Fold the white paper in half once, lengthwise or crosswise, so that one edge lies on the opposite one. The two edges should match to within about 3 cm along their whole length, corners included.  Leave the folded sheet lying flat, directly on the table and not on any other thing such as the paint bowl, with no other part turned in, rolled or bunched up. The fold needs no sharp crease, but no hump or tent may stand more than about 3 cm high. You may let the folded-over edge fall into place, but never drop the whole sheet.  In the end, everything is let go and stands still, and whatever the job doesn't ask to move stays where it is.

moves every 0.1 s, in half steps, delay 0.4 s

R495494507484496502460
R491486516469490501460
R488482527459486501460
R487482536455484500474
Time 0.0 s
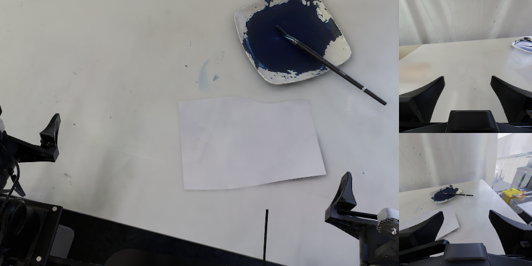C568 R570645280525530592595509471100 L419646314510540591598510484100

R488492546453482500487
R489500552453482500500
R488510558452480498500
R487516562453480500500
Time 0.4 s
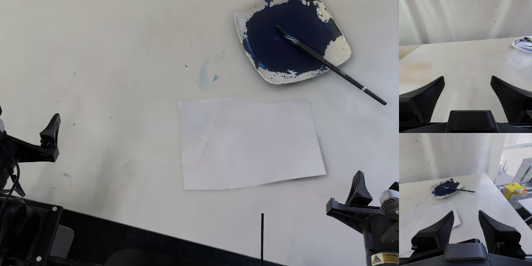C568 R568643284519548586597506475044 L419646314510540591598510484100

R484528567455480500500
R485536569455480500500
R482548567457480499500
R482554566457480501500
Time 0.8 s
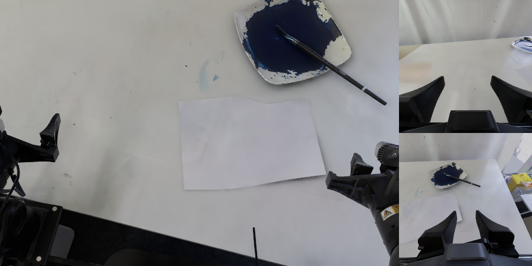C568 R567644293511570571599500484041 L419646314510540591598510484100

R486544546467484501500
R484550540469484501500
R482554541471484500500
R482556541471486500500
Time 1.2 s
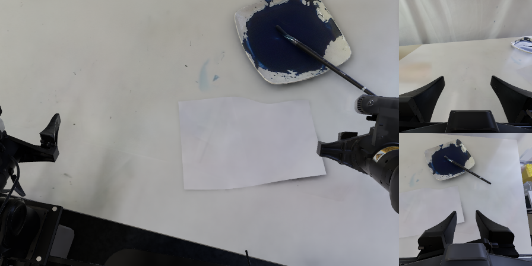C568 R564652304504586551600498495041 L419646314510540591598510484100

R485552532476488501500
R487544523480490500500
R487538517484490500500
R489530513486492501500
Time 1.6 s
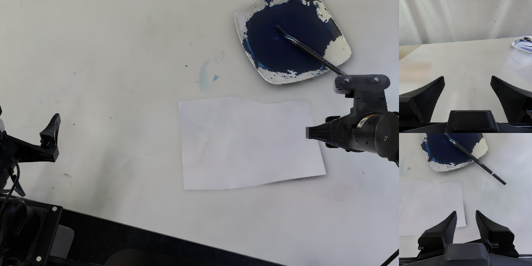C568 R562660311500593536600499503041 L419646314510540591598510484100

R492526510488494501500
R493520508490494500500
R493518508490494500500
R493518508492494500500
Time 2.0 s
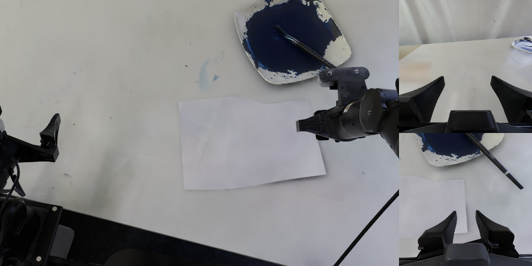C568 R560667315498596527600500507041 L419646314510540591598510484100

R493518506492496500500
R493516506492496500500
R495510503494496501500
R498504500
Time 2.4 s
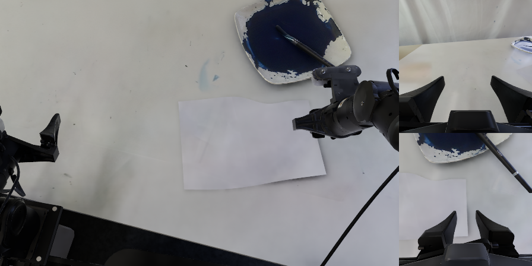C568 R559670316498597522600500510041 L419646314510540591598510484100

hold
hold
hold
hold
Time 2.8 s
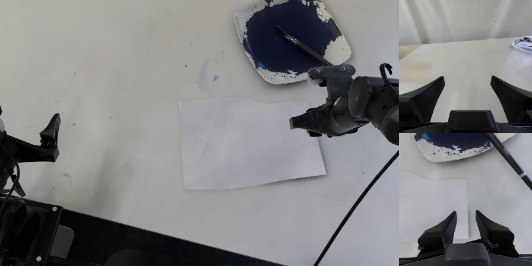C568 R559672317497598520599501511041 L419646314510540591598510484100

hold
hold
hold
hold
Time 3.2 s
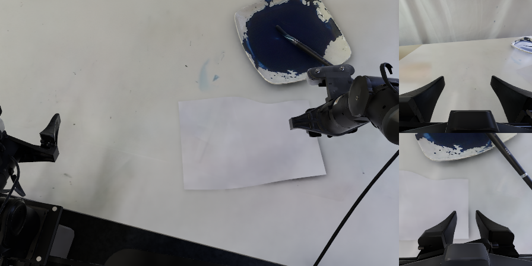C568 R558672317497598520599501512041 L419646314510540591598510484100

R500514500500502500500
R502526498
R502530498
R501530496502504500500
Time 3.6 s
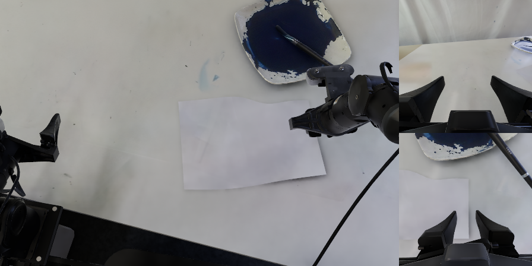C568 R558672317497598519599501512041 L419646314510540591598510484100

R501526496
R501524496
R501518496
R501518496
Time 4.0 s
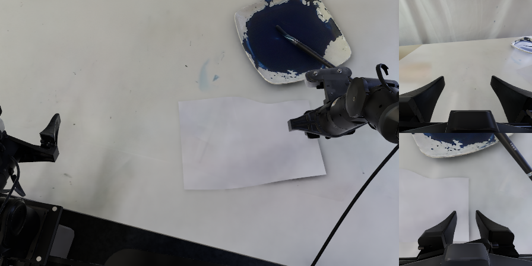C568 R558676317497598519599501512041 L419646314510540591598510484100

R501520496
R501518496
R502514498
R502508498
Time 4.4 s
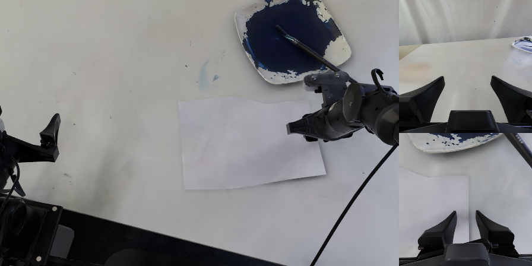C568 R558678317497598519599501512041 L419646314510540591598510484100

R501506496
R499506496
R499506496
R502504498
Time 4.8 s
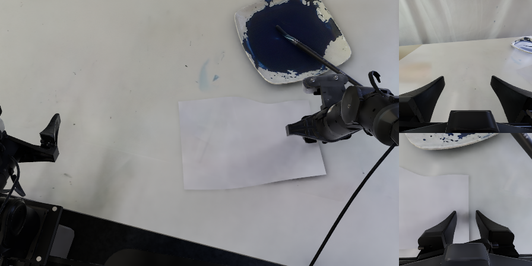C568 R559680317497598519599501511041 L419646314510540591598510484100

hold
hold
hold
hold
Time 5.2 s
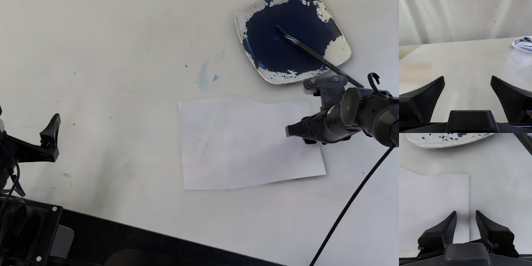C568 R559681316497598519599501511041 L419646314510540591598510484100

R500500500500502500460
R500500500500502500460
R500500500500500500475
R500500500500500500493
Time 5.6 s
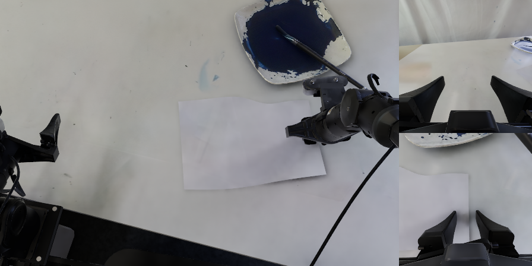C568 R559681316497598519599501511041 L419646314510540591598510484100

R500500500500500498493
R500500500500500500493
hold
hold
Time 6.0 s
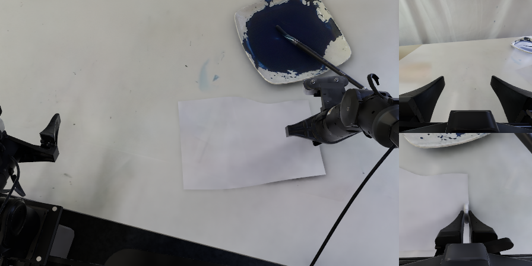C568 R559681316497598519600501510008 L419646314510540591598510484100

hold
hold
R496460499
R490422500
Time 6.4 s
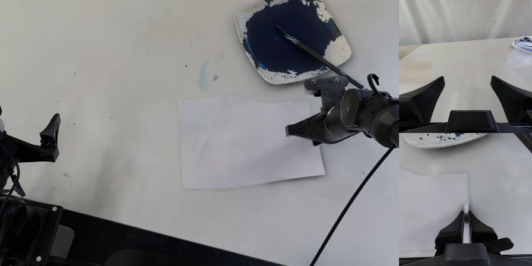C568 R559681316497598519600501509008 L419646314510540591598510484100

R473384500
R459366499
R439370495
R428380489
R411396487
R403408487
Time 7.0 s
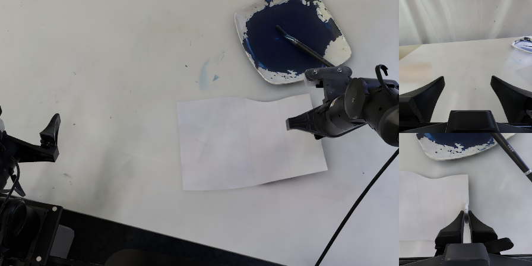C568 R555667316496598519599502510008 L419646314510540591598510484100

R405432486
R413450489
R422462489
R422478491
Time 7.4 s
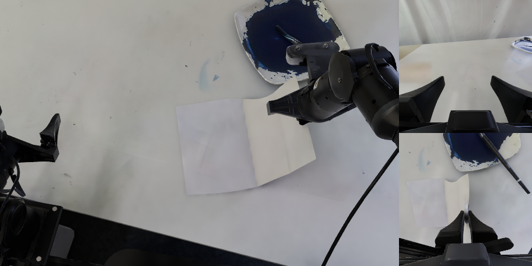C568 R540651315497598519599501511008 L419646314510540591598510484100

R420492491
R421500493
R423512495
R425520494
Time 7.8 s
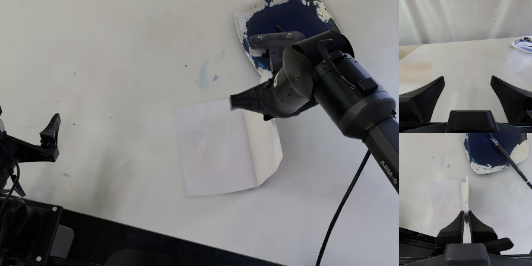C568 R525644314496598520599501511008 L419646314510540591598510484100

R425526494
R428536500
R431542503
R433548503
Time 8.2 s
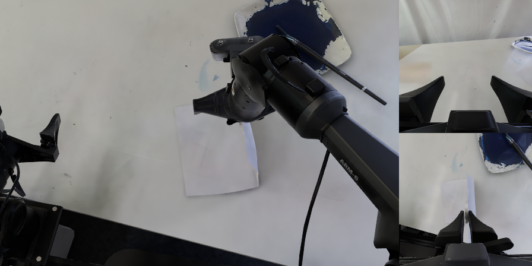C568 R511647312498598518599500511008 L419646314510540591598510484100

R454530506
R461534507
R459546507
R457556508
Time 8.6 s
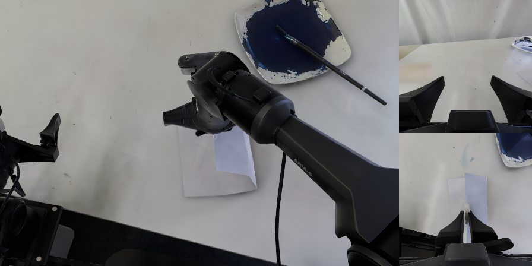C568 R499656310499598517599499510008 L419646314510540591598510484100

R466544505
R480542502
R488538503
R492538502
